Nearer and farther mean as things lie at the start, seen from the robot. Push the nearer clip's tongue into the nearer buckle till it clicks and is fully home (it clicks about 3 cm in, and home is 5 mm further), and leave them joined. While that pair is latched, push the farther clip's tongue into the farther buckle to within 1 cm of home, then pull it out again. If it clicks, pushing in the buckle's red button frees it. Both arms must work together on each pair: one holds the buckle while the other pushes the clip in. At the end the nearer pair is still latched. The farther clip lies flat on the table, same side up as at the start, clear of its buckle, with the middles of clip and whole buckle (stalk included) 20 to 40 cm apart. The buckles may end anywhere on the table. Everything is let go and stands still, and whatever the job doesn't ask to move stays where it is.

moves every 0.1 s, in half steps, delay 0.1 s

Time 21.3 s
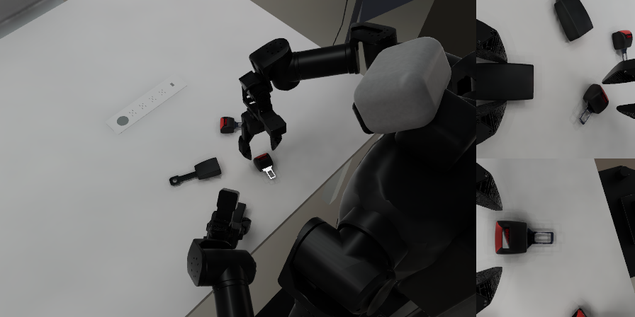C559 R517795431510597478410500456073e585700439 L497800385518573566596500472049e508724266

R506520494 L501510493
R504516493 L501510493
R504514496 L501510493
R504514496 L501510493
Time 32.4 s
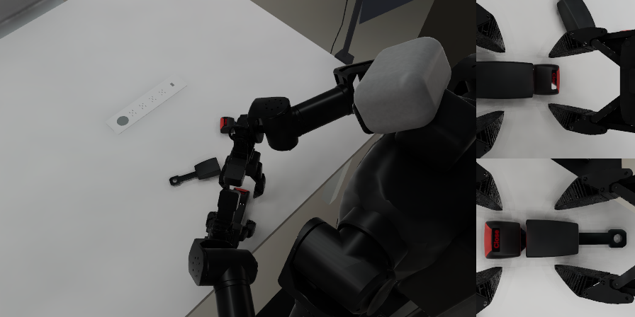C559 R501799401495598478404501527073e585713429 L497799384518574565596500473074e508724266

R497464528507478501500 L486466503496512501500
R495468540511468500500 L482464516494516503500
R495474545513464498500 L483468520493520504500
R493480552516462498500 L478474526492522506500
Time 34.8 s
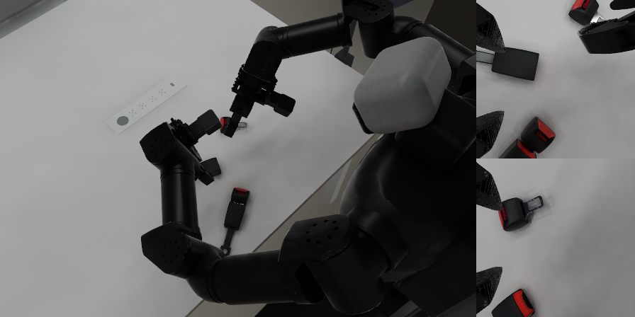C559 R493786454472596506471498404073e578682443 L477786415533593518547501412074e480710322

R499504530504482504500 L487502516496508504500
R499506527503480506500 L490504516499510504500
R502508533504480504500 L492504517499510504500
R504506527504484504500 L490504513499508504500
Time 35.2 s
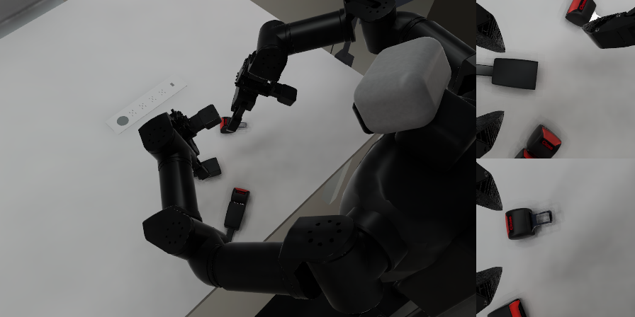C559 R492786459467594503486498401073e580680445 L474786419531594514540500408074e481707329

R503504517504492501500 L494500509
R504506513503492500500 L496502504499504501500
R500508511501490501500 L497504503499506501500
R502510516503490503500 L497506506
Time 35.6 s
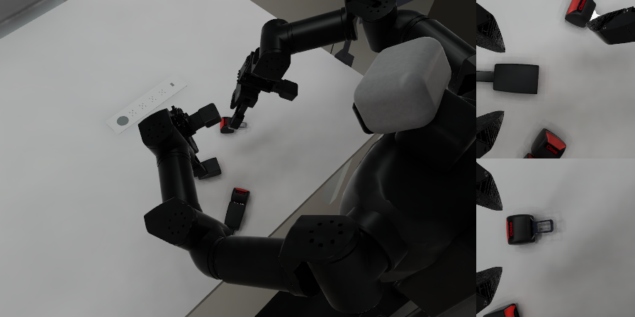C559 R492787461465594501493499400073e581680445 L474787421530594512536500407074e482706333

R502508516503490503500 L496506504499504501500
R503510514503488503500 L496506504497506503500
R503510511501490501500 L496504504
R506508511 L499500504
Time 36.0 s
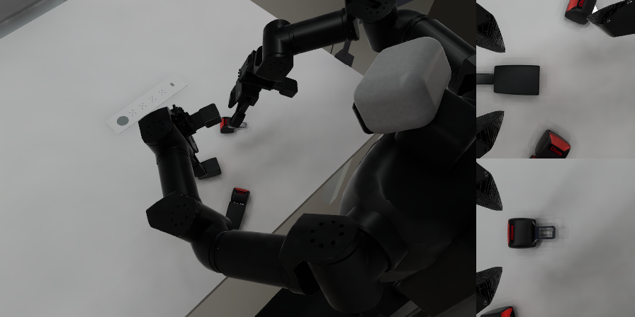C559 R492788463462593499500499400073e581680445 L473789422530595510533500406074e483705336

R506504508
R503502503
R501504501
R501504501
hold
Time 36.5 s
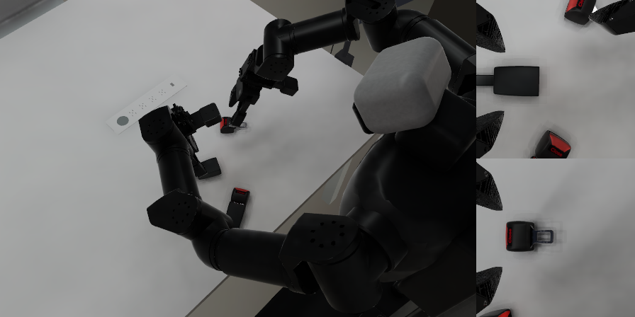C559 R492789464462593499501499400073e581680445 L473789422530595510533500406074e483705337

hold
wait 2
R496514501 L504514501
R492526503500502500500 L509526503
R493536501 L511534503
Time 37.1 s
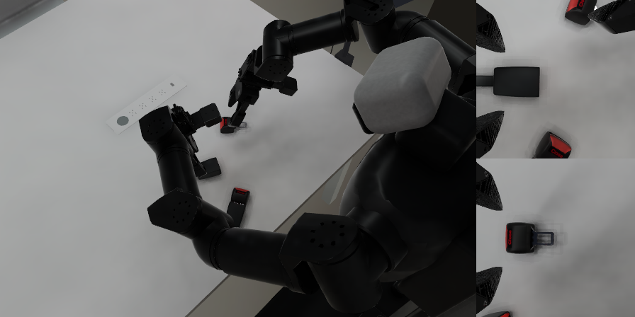C559 R491790464462593499501500400073e580681444 L473790422529595510533500406074e484705338

R493534501 L510534501
R494528500 L507530499
R496522501501502499500 L507524499
R497520500 L506520500
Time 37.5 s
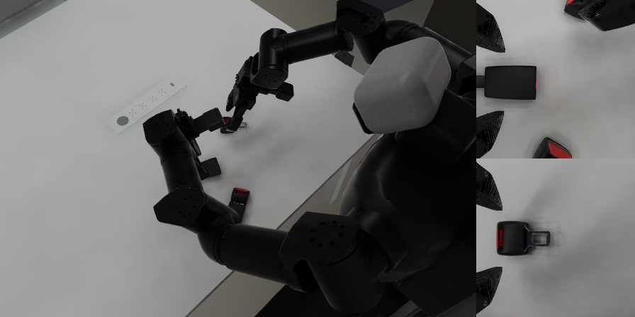C559 R490796465462593500500500400073e576685441 L474795423529595510533500405074e487706341

R497516500 L506516500
R499514499 L503514500
R499512501 L503512500
R499512499 L503512500
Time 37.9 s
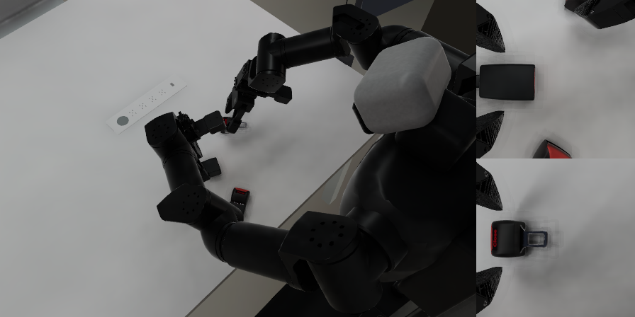C559 R489799465463593500500500400073e574688438 L475798423529595510533500405074e488706342

R499514499 L504512501
R499510499 L503508500
R500504500500500500460 L503504500501500501460
R501500501500500500460 L500502500501500501460
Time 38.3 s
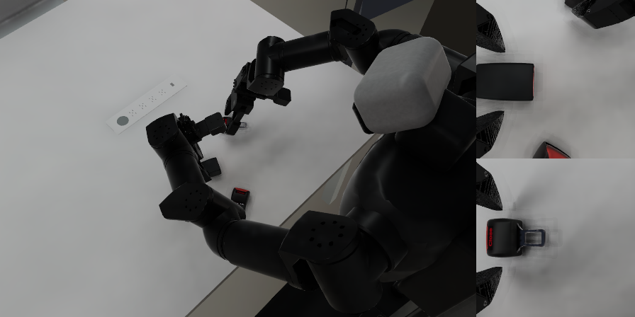C559 R488800464463593500500500400070e573689437 L476800423529595510533500405071e489706343

R501500501500500500460 L501502499500502500460e497496500
R503502500500500500460 L499502499500500500460
R501500499500500500460 L497502497500500500460
R500500500500500500460 L500502497500500500460
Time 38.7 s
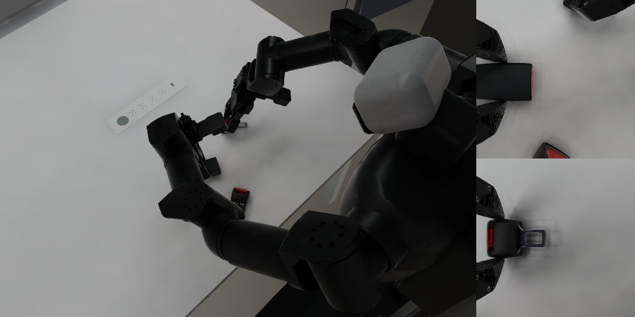C559 R488800464462593500500500400050e573689437 L476800423529595510532500405049e489706343

hold
hold
hold
hold
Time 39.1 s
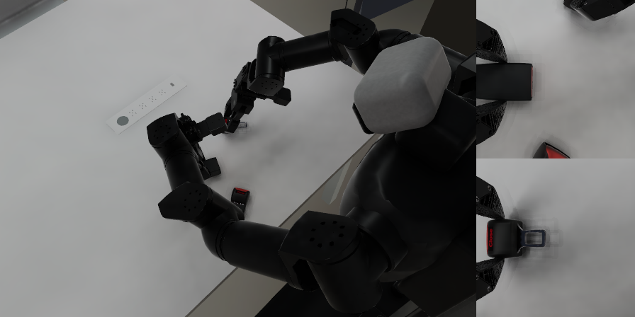C559 R488800465462593500500500400050e574689437 L476800423529595510532500405049e488706343

hold
R504492496500512500490
R507484493500522500490
R510480479497532500490
R505476475497536503490
R508480466496536504490
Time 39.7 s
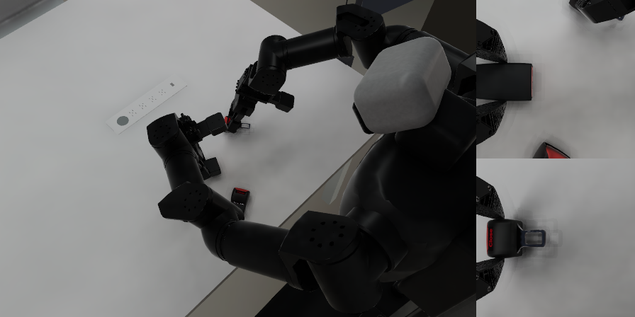C559 R491798464464593509482502402050e577688440 L476800423529595510532500405049e488706343

R515490465496536501490
R517492463496538501490
R514490463494538503490
R517494463494538503490
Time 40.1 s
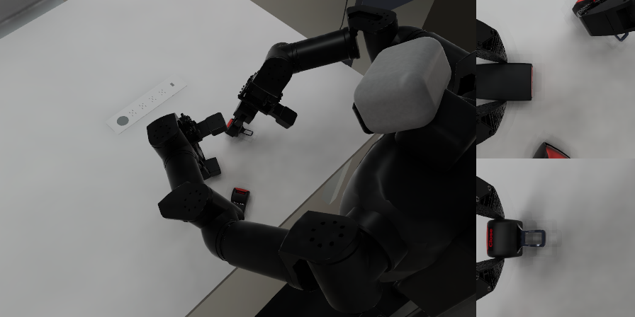C559 R495796459467593518457502410050e585691444 L476800423529595510532500405049e488706343

R518496465497538503490
R518498462496536501490
R519498460494536500490
R518498465496538501490e524544484
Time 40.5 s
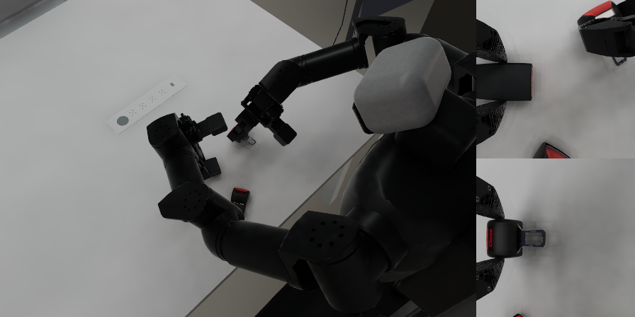C559 R499795454472592526434502425050e591698444 L476800423529595510532500405049e488706343

R520500463496538501490e522546483
R521502462496538501490
R521500464497538500490
R521502462497536500490
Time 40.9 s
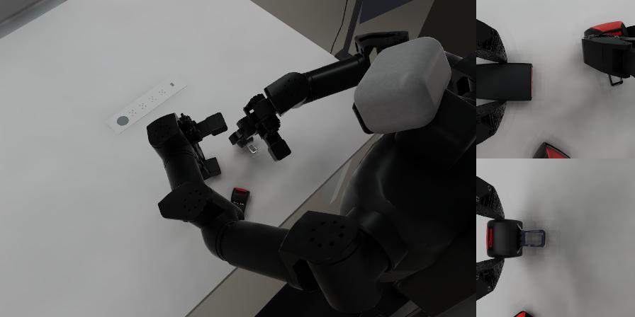C559 R503795449480592533416501446050e595705441 L476800423529595510532500405049e488706343

R518502459496536501490
R520502463496536501490 Le496490504
R518502467499538501490 Le494490503
R518504467500538500490 L497502497
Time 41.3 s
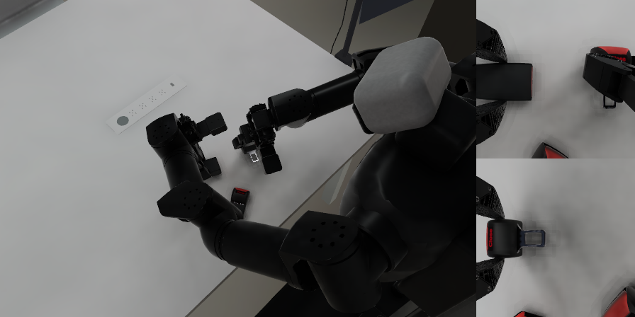C559 R507795443489593536404500471050e595712436 L476800423529595511532500405049e488705343

R518504465497536500490
R518504467497536500490
R518506470499536501490
R518510470500536500490
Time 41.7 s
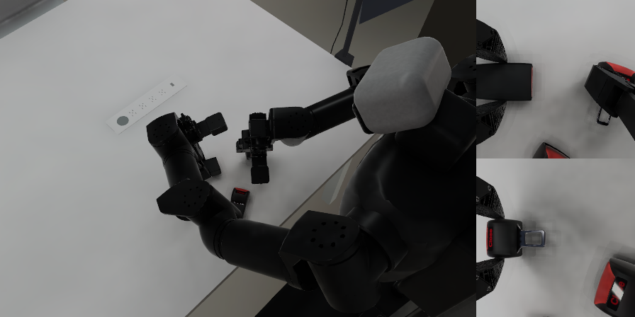C559 R511796437499593538400500498050e593717429 L476800423529595510532500405049e488705343

R521512473499538499490
R514514477500534500490
R510516484500528500490e474502480
R506518491499516499490e480494494
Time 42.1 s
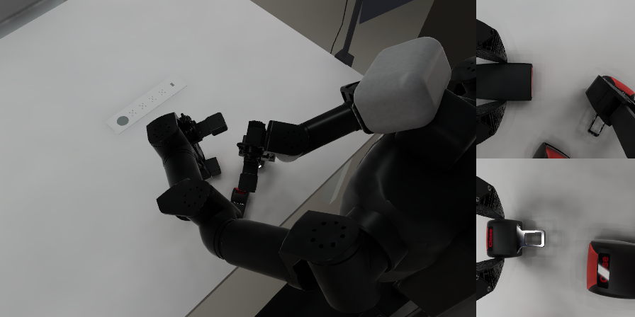C559 R515798433508593537403500523050e590721423 L476800423529595510532500405049e488705343

R501514499
R499506501500500500517
R501502499499500501517
R501502499499500501515
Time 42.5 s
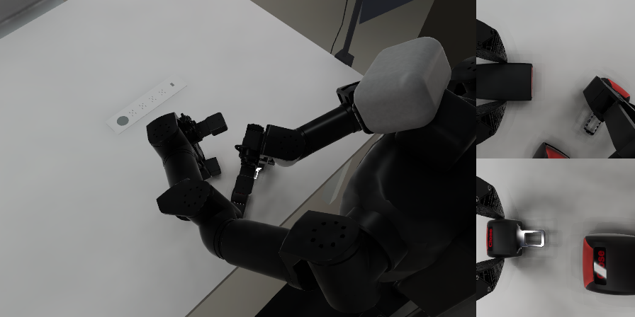C559 R515800432510592537404500526055e587720422 L476800423529595510532500405049e488705343

R501502499499502499507
R503502497
R501502496
R501500499
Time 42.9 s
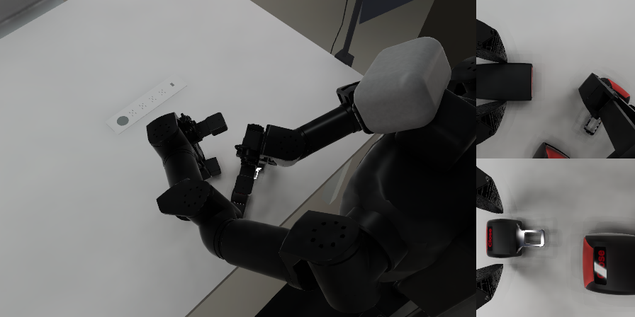C559 R515801432510593537404500527066e588720422 L476800423529595510532500405049e488705343

hold
R501500499489500503500
R500500497477500506500
R497498503470502510500
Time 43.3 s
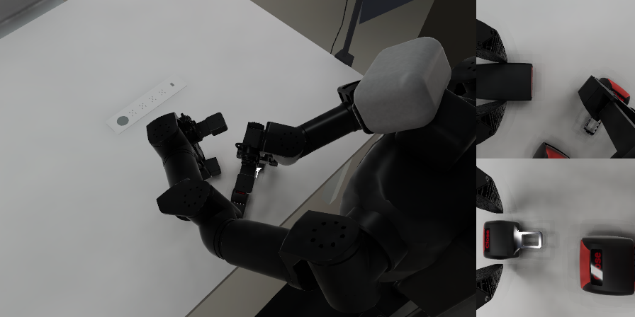C559 R515801431509595531404501526066e589720423 L476800423529595510532500405049e488705343

R499500499463502512500e536486541
R500498500462502513500e538484541
R497494509466500512500
R494494506463500512500
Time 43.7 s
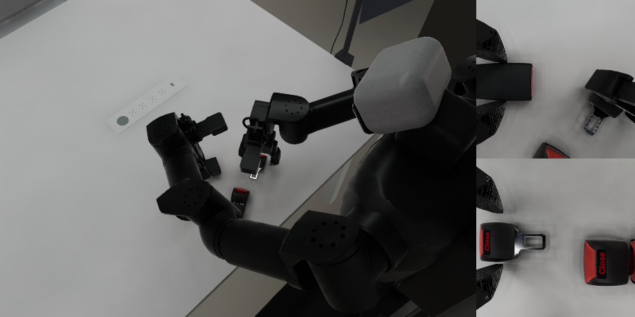C559 R515801430502600506404500526066e596718430 L476800423529595510532500405049e488705343

R499498501462502510500
R501500507465504510500
R500500506463504512500
R503500506462502510500
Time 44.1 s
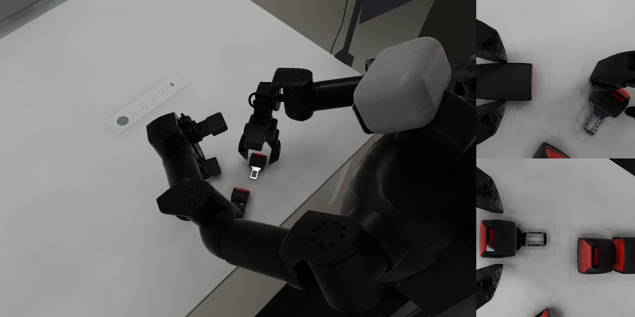C559 R514800429494598479403500525066e601717434 L476800423529595510532500405049e488705343

R503502508463504509500
R501502507463504509500
R497498506463502512500
R496498507469504509500
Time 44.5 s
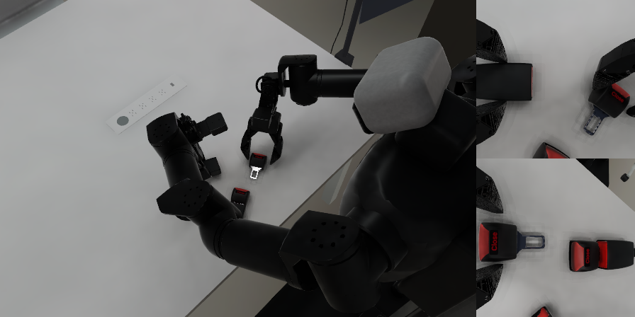C559 R515801429488587453403500525066e599716434 L476800423529595510532500405049e488705343

R497500509472504506500
R497498506484502504460
R499500507497504500460 Le494490503
R497498503500500500460 Le494490503
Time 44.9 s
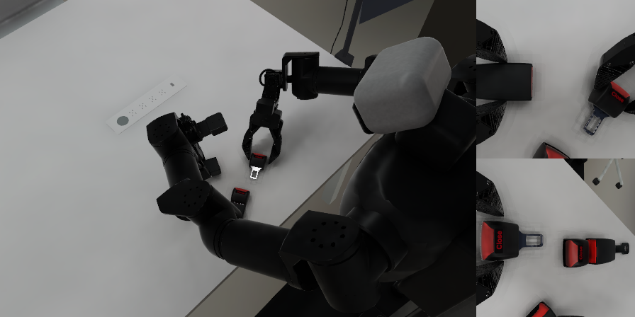C559 R515801429484579441404500527055e592714432 L476800423529595510532500405049e488705343

R499500499500500500460 L497502497
R499500501500500500460
R500498500500500500460
R500490511500510500490 L503492500500492500490
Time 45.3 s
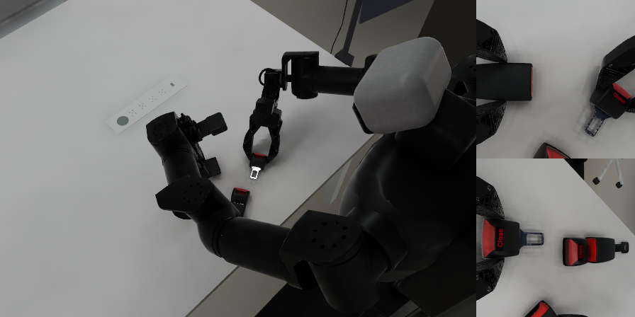C559 R515800429484579441404500527051e592714433 L476800423529595510532500405049e487704343

R494474520500518500490 L504482501500484500490
R495476537499528501490 L513474507501478499490
R488482547500530503490 L521468515503474497490
R491492555500532500490 L533474521503474497490
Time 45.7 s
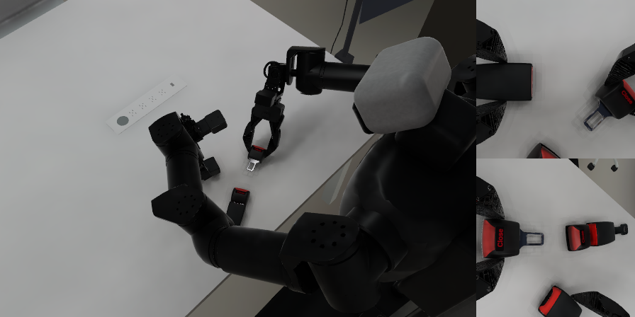C559 R513797435475579444409500541051e599715435 L476798423526596512545499411049e484705338

R488496555499532501490 L537484522503474497490
R486500551499530501490 L537496520503478497490
R486504543500526500490 L531504517503482497490
R488504533500522500490 L526506514501484499490
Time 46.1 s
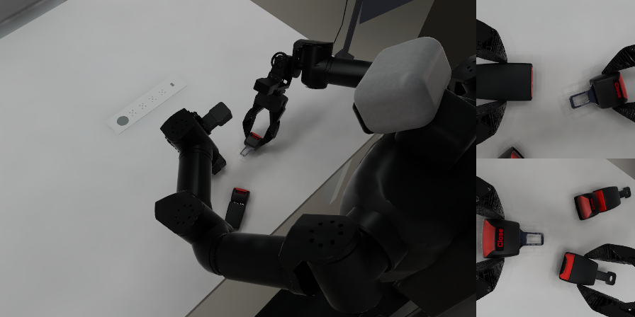C559 R511796446464579451420500559051e603715436 L480796425523596518561500420049e484707335

R494504517499512501490 L521502510500492497490
R492506509499510501490 L517502508501494496490
R486508509499512501490 L511506508501492499490
R484508504497512500490 L510508504501492499490
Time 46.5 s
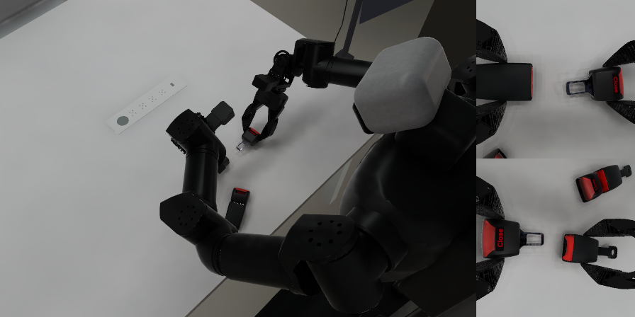C559 R509798451458579455426499567051e603715436 L482798427522595520567500426049e486709335

R487506504499510499490 L514506506501494499490
R492506500500506500490 L511504506
R491504494 L511506506
R491504492 L510508507
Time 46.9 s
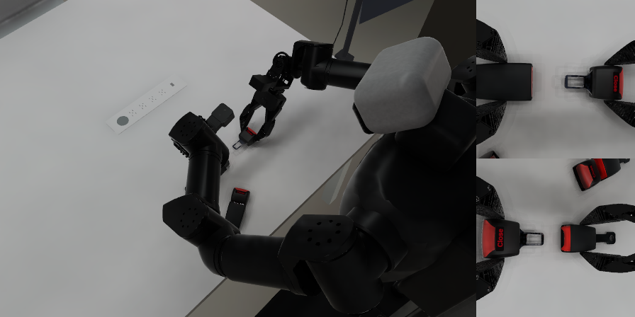C559 R507799451456579457430500571051e602716435 L482800427521595521570500429049e487710335

R491504492 L509510503
R496504496 L508512500
R499504499 L508510497
R500504500 L507510496
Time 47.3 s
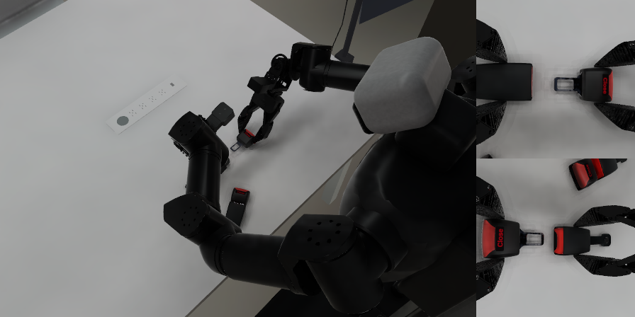C559 R505799450456579457430500571051e601716435 L482800428521595523570501429049e487711336

L508510494
L508510494
L508510494
L508510494
L508510494
L508510494
R489504494 L508510494
R476506487 L508510494
R474504480 L508510494
